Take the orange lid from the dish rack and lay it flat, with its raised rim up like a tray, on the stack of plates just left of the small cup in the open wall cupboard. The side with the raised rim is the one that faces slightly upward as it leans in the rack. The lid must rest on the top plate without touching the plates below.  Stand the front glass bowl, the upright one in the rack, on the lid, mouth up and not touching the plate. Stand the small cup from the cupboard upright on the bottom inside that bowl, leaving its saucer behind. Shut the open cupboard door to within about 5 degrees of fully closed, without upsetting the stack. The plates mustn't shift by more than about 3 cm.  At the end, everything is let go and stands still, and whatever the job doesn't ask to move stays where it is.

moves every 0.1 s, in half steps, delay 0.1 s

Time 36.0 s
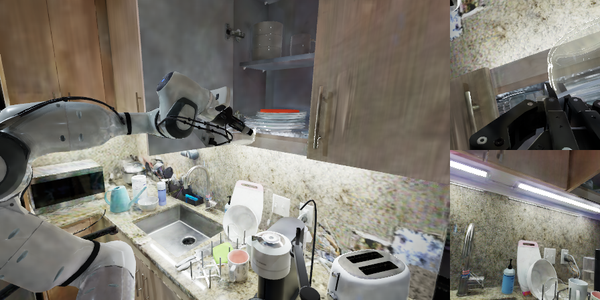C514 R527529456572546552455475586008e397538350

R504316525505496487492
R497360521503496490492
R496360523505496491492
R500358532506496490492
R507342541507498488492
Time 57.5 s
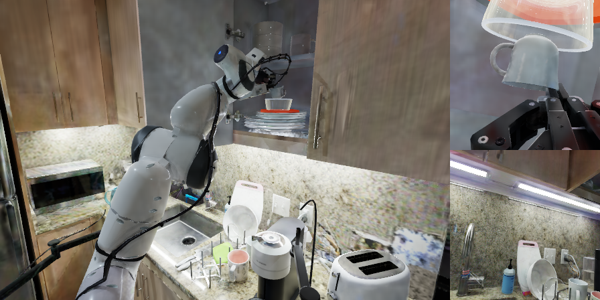C514 R555492521563529572422521560006e474539385

R496492500
R498490495
R500488491
R500488491
R498490492
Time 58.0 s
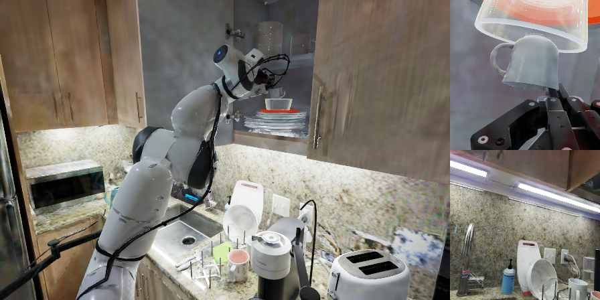C514 R555492522563529572422521560006e474540386

R497492494
R497494494
R498496495
R498498495
R498498495
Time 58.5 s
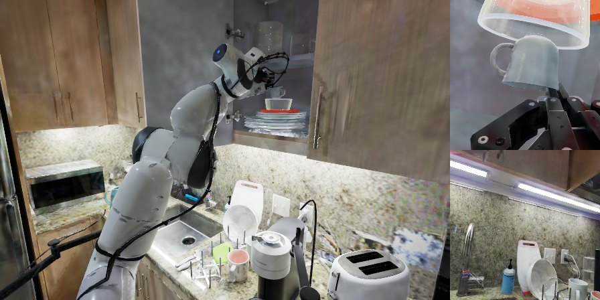C514 R555491521564529571423521560006e473540386

R499500497
hold
hold
R499504502
R499504502
R499504502
R499504502
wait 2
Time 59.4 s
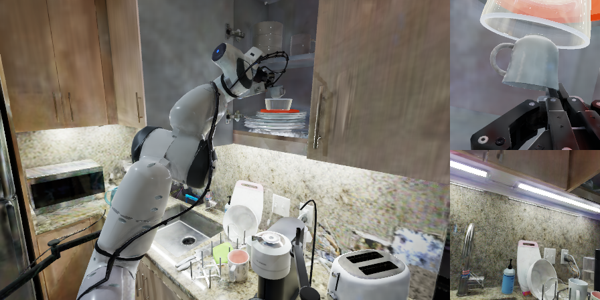C514 R555491521564529571423521561006e473540386

hold
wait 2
R505514503501502514495
R512530507500504528495
R515540511502502533495
R513538519502500533495
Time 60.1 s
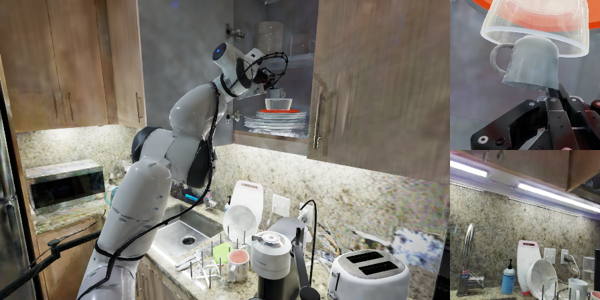C514 R556494520565534568424517563005e473540387

R514536519504498530495
R512528520504496525495
R508524518504494518495
R506520515502494513495
R503520511501494510495
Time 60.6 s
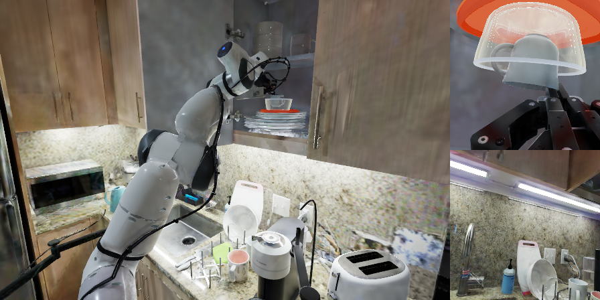C514 R557500521561542567424507565005e475543391

R501522510500494509495
R500522509500494509495
R501522507500494509495
R501518507501496507495
R502514505499496506495
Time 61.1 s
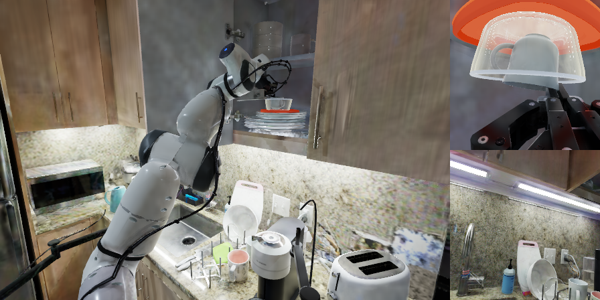C514 R558503522559544567424505564005e475544391

R500512504500496504495
R500510504500496504495
R499508506500496504495
R500508504
R500504504
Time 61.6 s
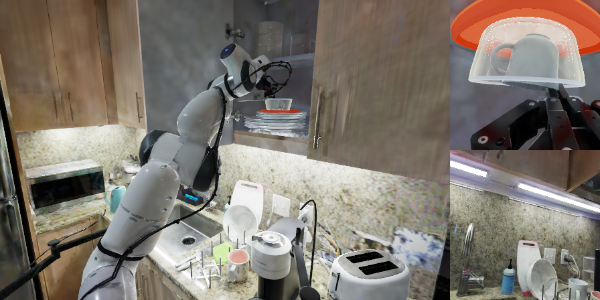C514 R558504522559546567423504564005e476544391

hold
hold
hold
hold
hold
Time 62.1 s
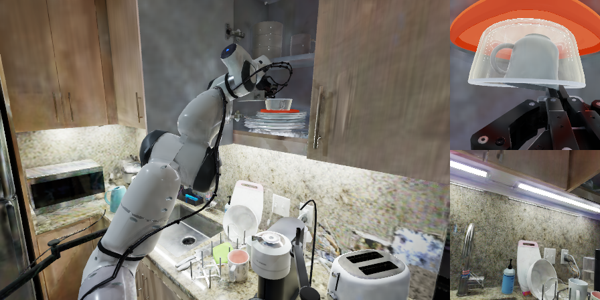C514 R558504522558546567423503564005e476544391

hold
hold
hold
hold
hold
